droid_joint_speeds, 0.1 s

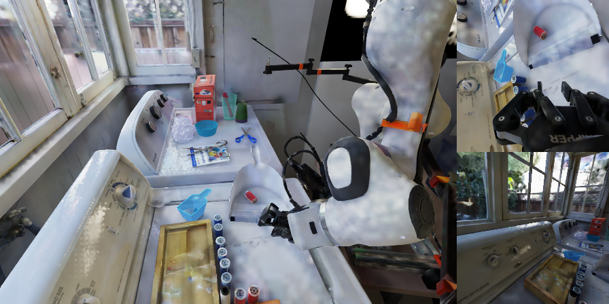R joints 31 7 28 -143 -61 123 29, 338 282 78, 53 -44 -73, -78 8 -62, 43. Camera 385 679 558, 12 -83 -54, -99 -15 0

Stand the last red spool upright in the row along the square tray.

[-0.05, 0.01, -0.04, -0.10, -0.07, -0.08, -0.63, 0.50]
